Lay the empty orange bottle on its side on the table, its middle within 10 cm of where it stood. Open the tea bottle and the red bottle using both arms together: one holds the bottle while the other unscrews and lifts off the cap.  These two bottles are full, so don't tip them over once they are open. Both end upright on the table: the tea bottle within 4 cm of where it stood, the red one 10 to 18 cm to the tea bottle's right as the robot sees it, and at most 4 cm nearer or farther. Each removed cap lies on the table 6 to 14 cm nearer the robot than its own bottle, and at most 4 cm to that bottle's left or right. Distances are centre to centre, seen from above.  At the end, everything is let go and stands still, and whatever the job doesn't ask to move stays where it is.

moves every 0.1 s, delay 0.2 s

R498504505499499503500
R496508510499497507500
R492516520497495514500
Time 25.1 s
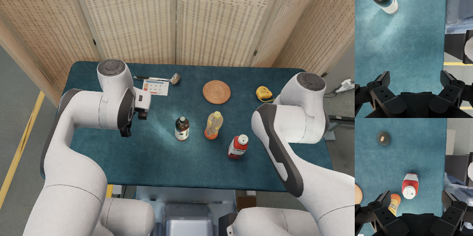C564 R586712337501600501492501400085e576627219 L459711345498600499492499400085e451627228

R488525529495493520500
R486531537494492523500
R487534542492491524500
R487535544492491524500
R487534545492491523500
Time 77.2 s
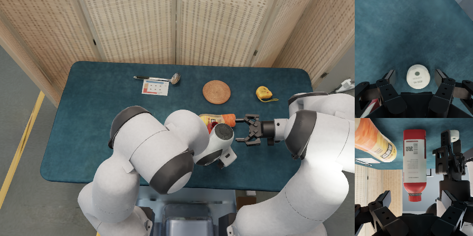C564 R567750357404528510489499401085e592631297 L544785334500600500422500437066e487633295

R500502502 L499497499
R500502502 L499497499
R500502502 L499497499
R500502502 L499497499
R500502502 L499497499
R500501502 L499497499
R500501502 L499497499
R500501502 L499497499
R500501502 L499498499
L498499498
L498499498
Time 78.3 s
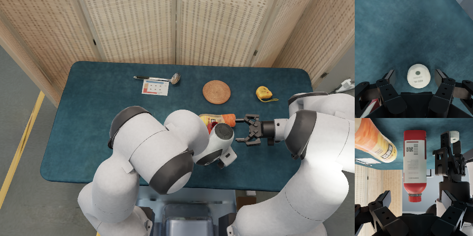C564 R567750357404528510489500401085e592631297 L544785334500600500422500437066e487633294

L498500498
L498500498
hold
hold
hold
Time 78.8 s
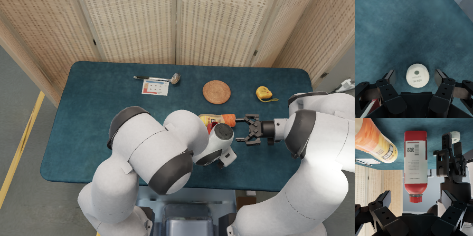C564 R567750357404528510489500401085e592632297 L544785334500600500422500437066e487632294

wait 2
L501486498
L501472496
L500454492
L498440489
L497438486
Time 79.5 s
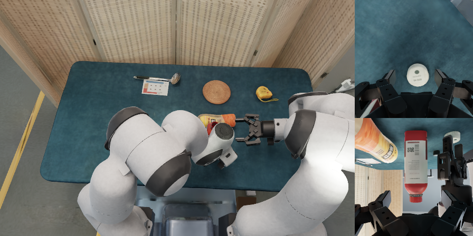C564 R567750357404528510489500401085e592632297 L544781334500600501422501438066e484630292

L496441485
L496461487
L496480490
L498495493497501499500
L500503494496501499500
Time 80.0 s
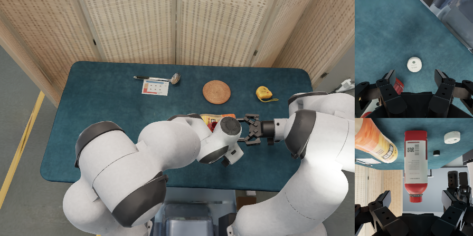C564 R567750357404528510489500401085e592632297 L544761331499600503423502437066e473622279

L501504495496501499500
L503503496496501499500
L503503498497501499500
L503502499
L503502500
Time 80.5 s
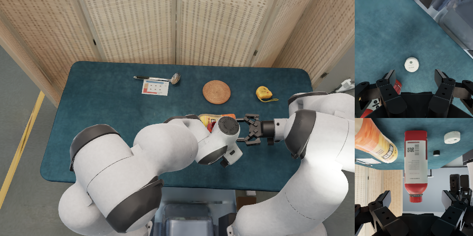C564 R567750357404528510489500401085e592632297 L543760330500600501423501437066e471622277

L502502500
L502502500
L503502501
L503502501
L503502501
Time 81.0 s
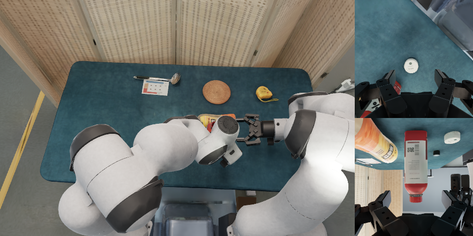C564 R567750357404528510489500401085e592632297 L543760329501600500422501437066e471622277

L503501501
L502501501
hold
hold
hold
hold
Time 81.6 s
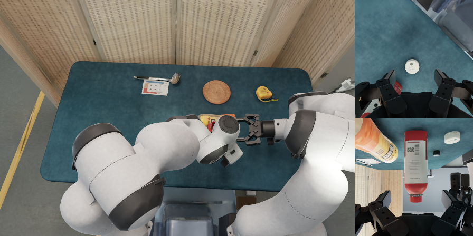C564 R567750357404528510489500401085e592632297 L544761329500600500422500437066e472622278

hold
hold
hold
hold
hold
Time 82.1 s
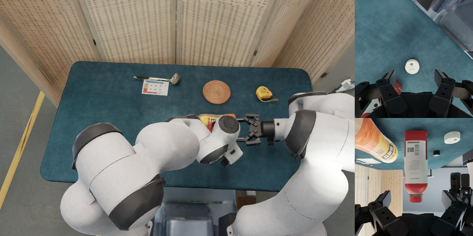C564 R567750357404528510489500401085e592632297 L544761329500600500422500437066e472622278

hold
hold
hold
hold
hold
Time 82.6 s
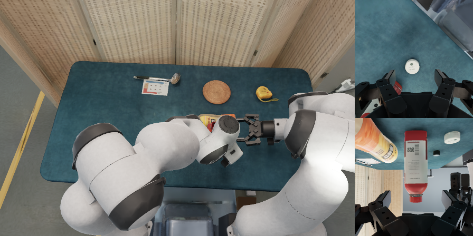C564 R567750357404528510489500401085e592632297 L544761329500600500422500437066e472622278

done
